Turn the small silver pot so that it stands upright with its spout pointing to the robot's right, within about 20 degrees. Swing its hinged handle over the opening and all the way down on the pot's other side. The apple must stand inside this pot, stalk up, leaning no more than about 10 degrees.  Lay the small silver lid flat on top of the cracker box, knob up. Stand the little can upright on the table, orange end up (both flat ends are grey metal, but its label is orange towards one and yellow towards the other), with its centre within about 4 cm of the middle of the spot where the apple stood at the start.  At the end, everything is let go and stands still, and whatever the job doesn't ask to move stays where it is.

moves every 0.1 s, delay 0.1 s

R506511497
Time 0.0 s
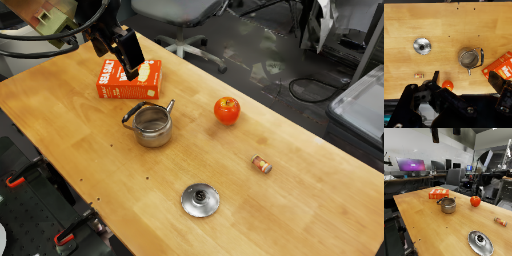C548 R469589363508599512430497572082e364507289

R513522495499499501500
R520534492
R527541490498499501500
R530545488497498501500
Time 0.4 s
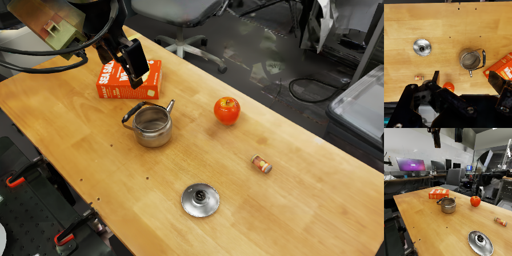C548 R471594362506599512431496572082e367505290

R524533491497498500500
R524532491497498500500
R526533490498497499500
R529537489498497499500
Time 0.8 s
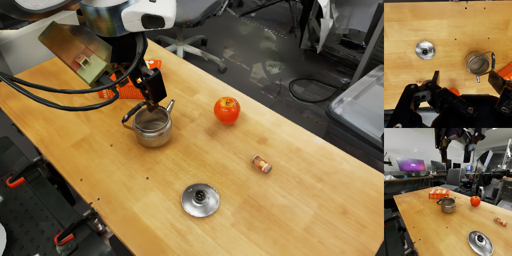C548 R477605360504599509431496572082e375502296

R524529490498498499500
R524532490498498500500
R525533490498497500500
R529537490498497500500
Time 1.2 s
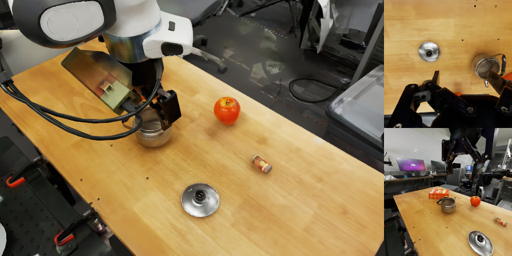C548 R482615357504600508430497571082e383501302

R525528493
R526530494498498500500
R528532496
R530537495499498500500
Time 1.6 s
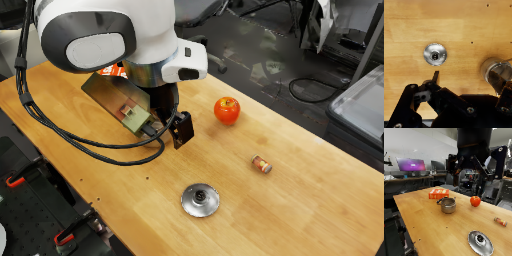C548 R488625353503600505429499570082e392500308

R525529497
R527531496
R528533497499498501500
R531537495
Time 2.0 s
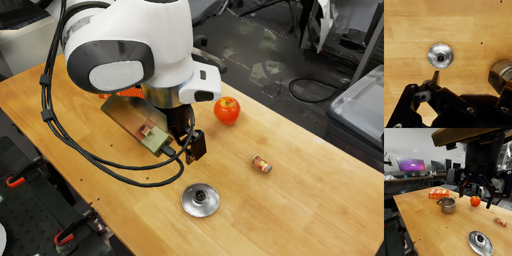C548 R493634351502600503429499570082e401501315

R526529496
R527531496498498500500
R525530496
R524529497
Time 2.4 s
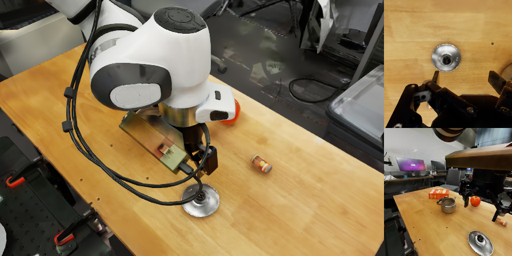C548 R498644349500600502428499570082e410504323

R523527496499498500500
R519520496
R516517498500499499465
R513514500500499499465
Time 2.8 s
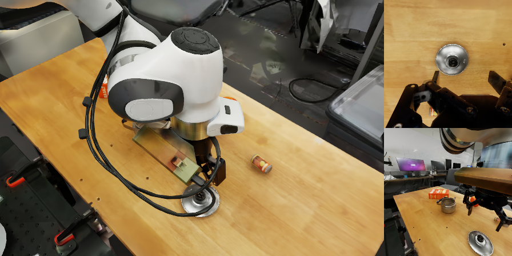C548 R502651348499600500428499569082e418508329

R510512501501499499467
R509511502501499499476
R509510503501499499485
R508510502501499499493
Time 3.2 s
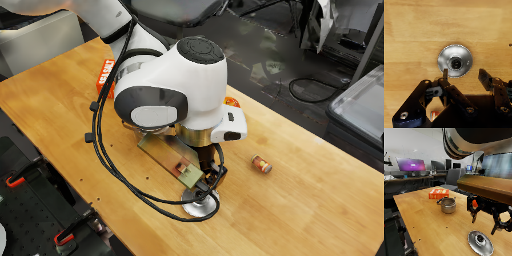C548 R504655347499600499428500569051e421510331

R508510503
R508508502
R508505502
R507503503
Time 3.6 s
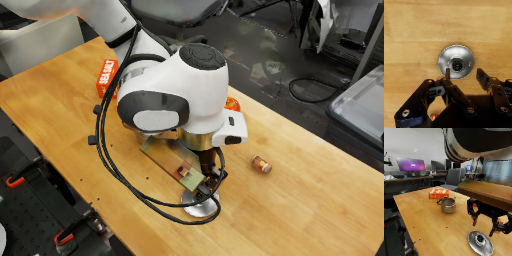C548 R504658347498600499427500569047e423511333

R507501503
R506500503
R505500502
R503500501
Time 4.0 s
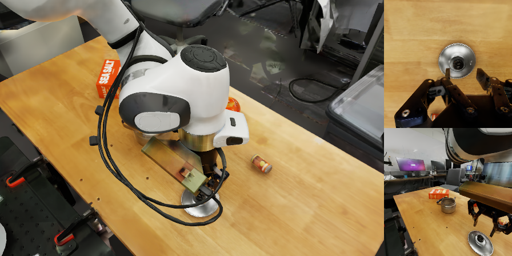C548 R505658348499600500427500569047e423512333

hold
hold
hold
hold
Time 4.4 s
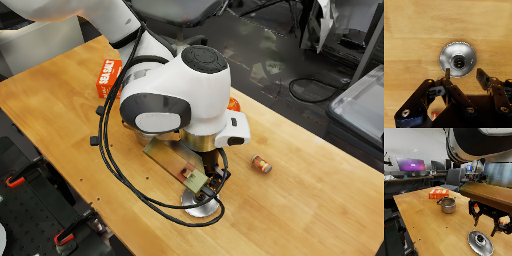C548 R506658348500600500427500568047e424512333

R500512500
R500524501
R500533500
R501538500
R502533499
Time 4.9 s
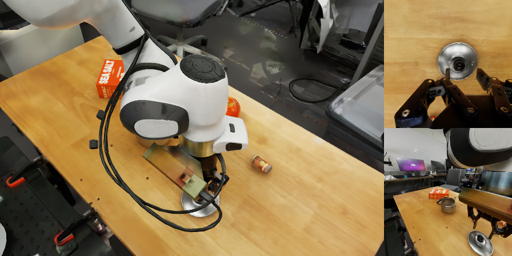C548 R505664348500600501427499568047e427514335

R503526500
R503515500
R503507501
R502501501
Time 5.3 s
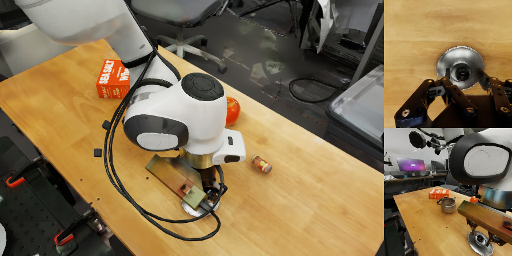C548 R505672348499600500427500568047e432519338

R502498501
R501498501
hold
R500498500500499500460
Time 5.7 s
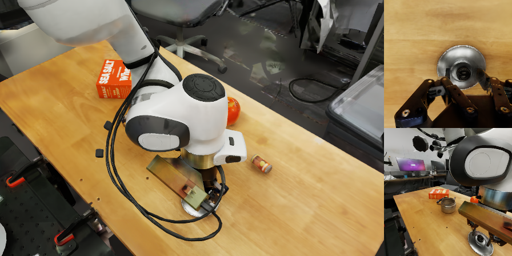C548 R506672348500600500427500568047e433519338

R499499500500499500460
R499499500500500500460
R499499500500500500463
R499499500500500500472
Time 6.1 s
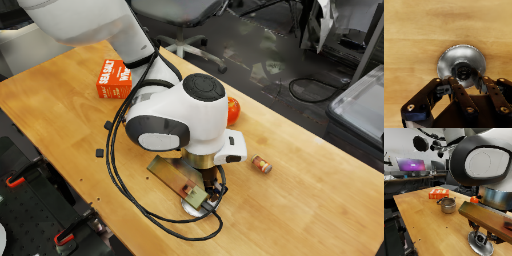C548 R506672348500600500427500568026e433519338

R499499500500500500475
R499499500500500500475
R499499500500500500475
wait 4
R499486501
R498473502
R491458513
R482448524
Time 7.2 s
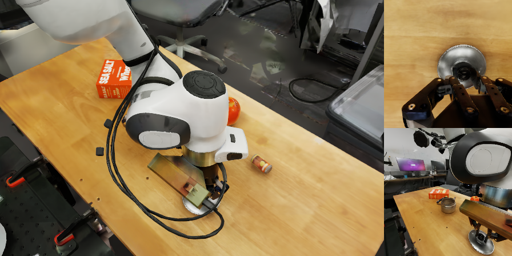C548 R507670349501600501426500567025e431518337

R474453533499500502490
R469461538
R468471536
R475483522498501502490
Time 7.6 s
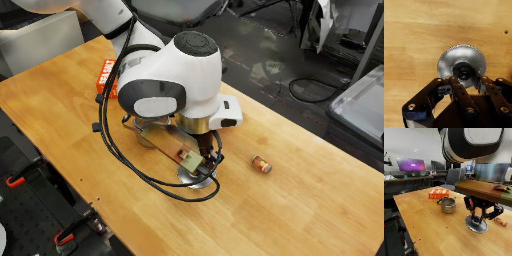C548 R503657361501600502425499566025e422511335

R477486520497501501490
R477486521497501501490
R475484528497501501490
R480486522498501501490
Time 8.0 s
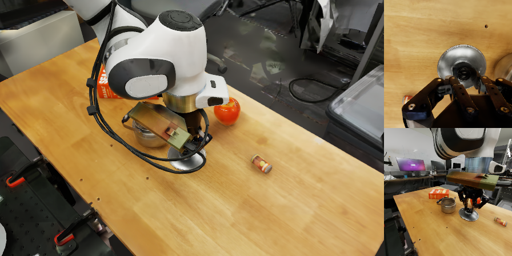C548 R497653370501600502424500565025e417509335

R479486524
R478488526498501502490
R475488532497501502490
R479490525497501501490
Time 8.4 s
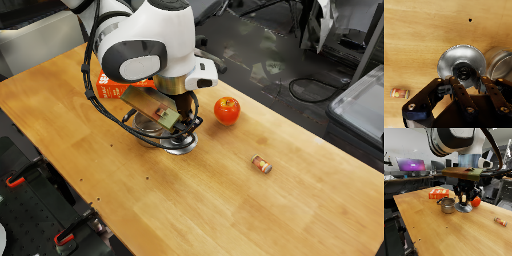C548 R492650379501600502423499564025e413508335

R480491528497501501490
R480492530497501501490
R479492534497501501490
R484494527497502501490
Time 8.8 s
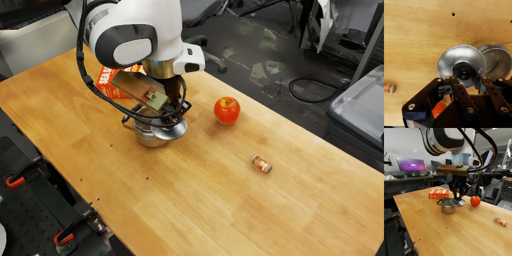C548 R485648389501600502422499563025e411507336

R484495529497502501490
R483497530497501501490
R481498535497501501490
R486500528497501501490
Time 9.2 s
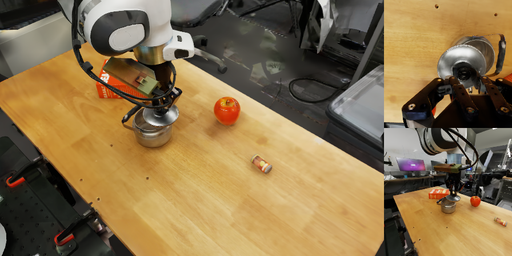C548 R480646399500600503421498562025e409507338

R486501530496501500490
R486503532496501500490
R484504537496501500490
R488505530496502500490
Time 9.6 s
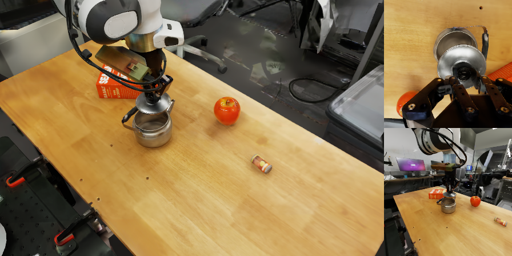C548 R474645409500600504421498561025e408508340

R487506531496502500490
R487506533495501500490
R484506538495501500490
R489506530495501500490
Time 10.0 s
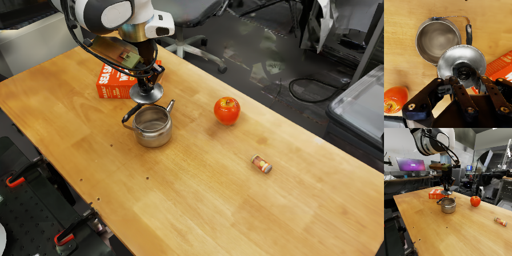C548 R468645419500600504420498560025e407509344

R488506532496501500490
R488506533496501500490
R485506538496501500490
R489506530496502500490
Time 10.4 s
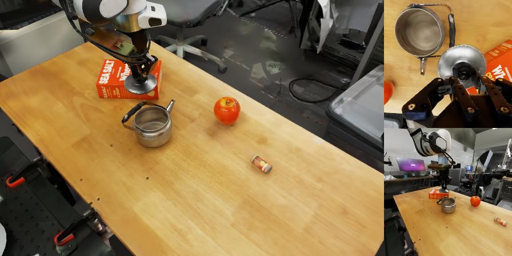C548 R463645429500600504419498559025e407511348

R488506532495502500490
R487507534495502499490
R485506540495501499490
R488507531496501499490
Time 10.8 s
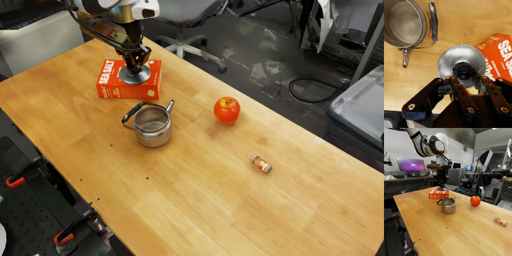C548 R458644439499600504419497558025e407513353

R488509533496501499490
R488510533496501499490
R487511535495501499490
R491510528495502499490
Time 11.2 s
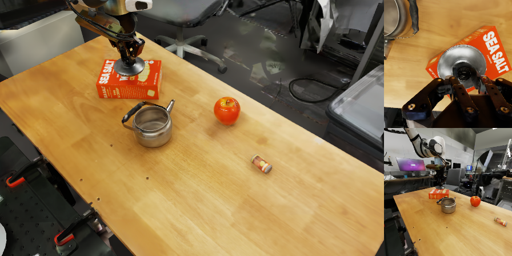C548 R452645449499600504418497557025e406516357

R494517522495502499490
R498522516496502499490
R500525512496502499490
R500523510496502498490
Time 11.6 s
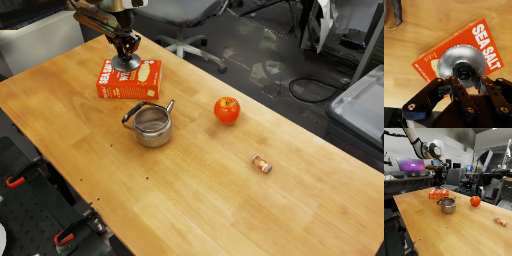C548 R449647456498600503417497556025e406519362

R501521508496502498490
R502519507497502498490
R503518505497502498490
R504517504498503498490
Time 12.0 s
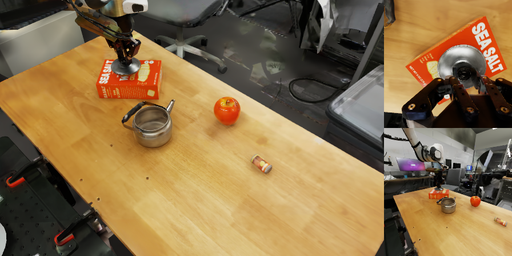C548 R448652457498600501417497556025e407522365

R504515504498503498490
R504515504498503497490
R504515504499502498490
R503513504499502498490
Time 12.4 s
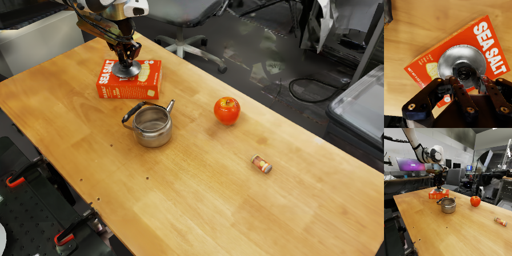C548 R448655457498600501418498557025e407524366

R503511503498502498490
R503509503498502498490
R503507503498502498490
R503507503498502498490
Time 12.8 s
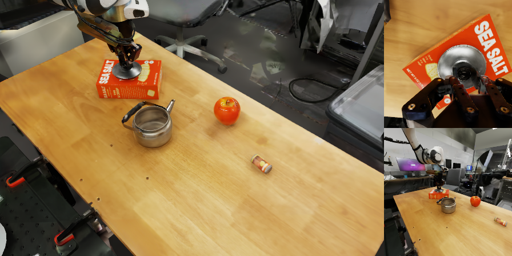C548 R448656457498600501418498557025e408524367

R503507502498502498490
R503507502498502498490
R502505501
R501503501
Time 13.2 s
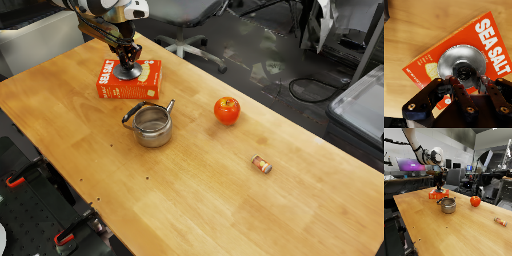C548 R449657458499600500418499558025e408525368

hold
R502498499
R502498497
R501499497
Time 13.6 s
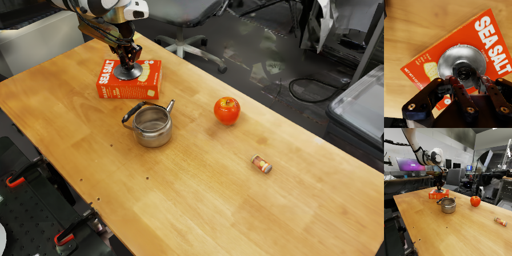C548 R449658459500600500419500558025e408526369

R500499497
R499499498
R499499498
R499499498
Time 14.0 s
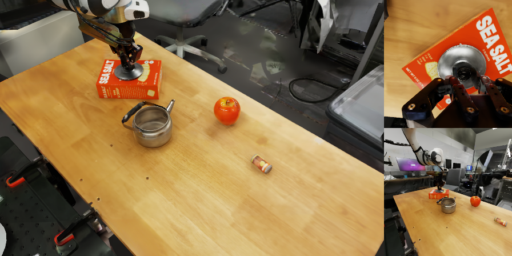C548 R449658458500600500419500558025e408526369

R499499498
hold
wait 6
R499499499500500500523
R500499499500500500523
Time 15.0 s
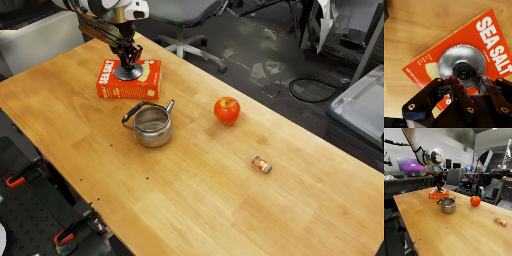C548 R449658458500600499419500558025e408526369

R500499499501500500523
R500499499501500500517
R500499499501500500509
hold
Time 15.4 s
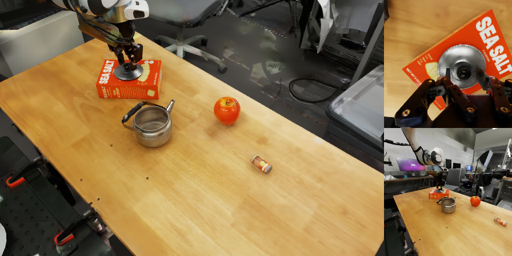C548 R449657458500600499419500558047e408526369

hold
hold
hold
hold
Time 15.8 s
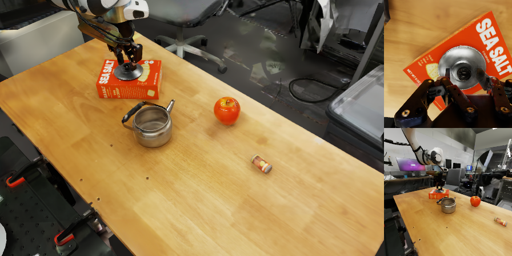C548 R449657458500600499419500558048e407526368

R500501502
hold
R500489500
R500476498
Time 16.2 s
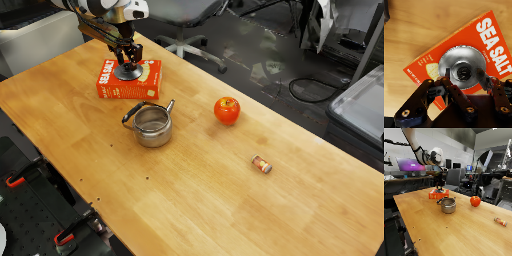C548 R449657458500600500419500558048e407525368

R502469484496499495500
R504466469491499489500
R504472455486500484500
R502478448485502482500
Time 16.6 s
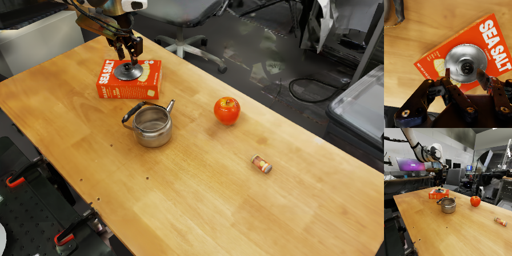C548 R451650454507600497418507557048e405521365

R500486456488502485500
R502491455488502485500
R505493452487502484500
R506495459489503486500
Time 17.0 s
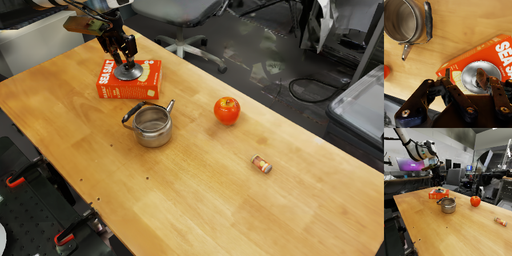C548 R452646442522596485420527554048e399516360

R506499458489503484500
R507503457488502482500
R506503465489502484500
R505509468490502485507
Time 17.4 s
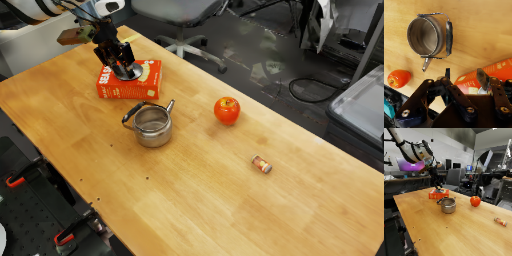C548 R454647429536590475426544551048e396514358

R506510473491502485507
R508512476491502485506
R509512481492502487500
R509512486493502488500
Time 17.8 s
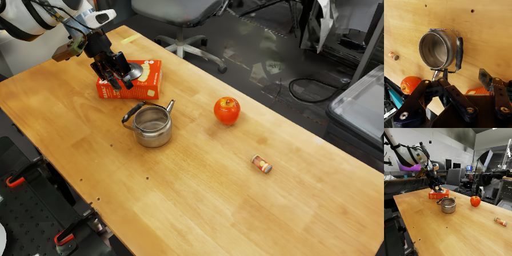C548 R454651420546583467431556546055e394515359

R509510490494501489500
R509507492495501490500
R509505494495501490500
R509504495496501491500
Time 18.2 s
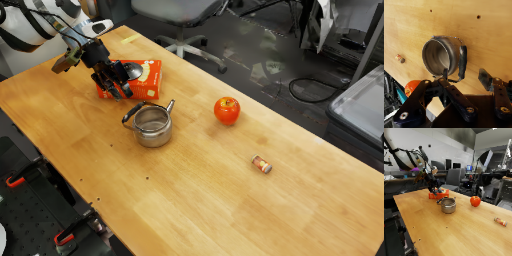C548 R454655416551578463435563543055e392517362

R509504496496501491500
R508504496496501491500
R508503497496501492500
R507501500497501493500
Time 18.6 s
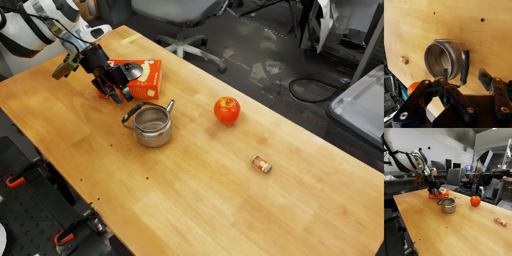C548 R455656413554575461438567542055e391518364

R507500502498501494500
R508498504499501494500
R508497504499501494500
R508497504499501495500
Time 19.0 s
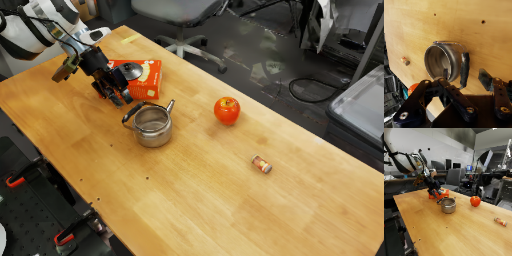C548 R455657412555574460439568541055e391519365

R507497504499501495500
R506498505499501496500
R505499505499500497500
R503500505
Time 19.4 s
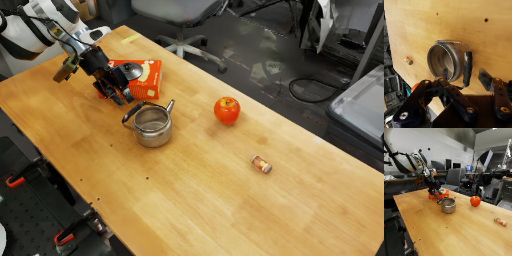C548 R456656412557572459441570541055e390519365

R502501503
hold
hold
hold
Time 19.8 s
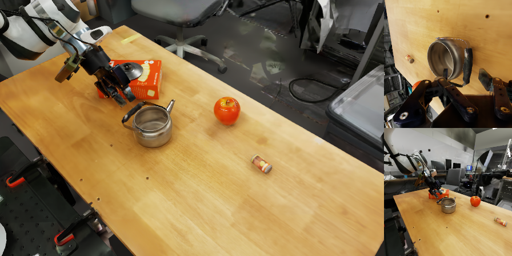C548 R457657414558570459442571540055e390520366

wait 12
R507508494500501500500
R514517490
R520524487501502500500
R523530487
R518527492
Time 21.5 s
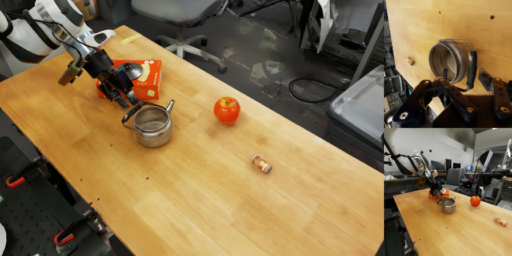C548 R460659411557570457443571541055e391521367

R514524495
R511521498501501500500
R507516501
R506513503
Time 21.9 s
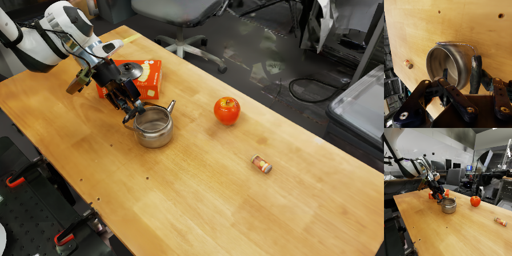C548 R463664407557570456443571541055e393523370

R505510505
R504509506
R505504506
R505500505
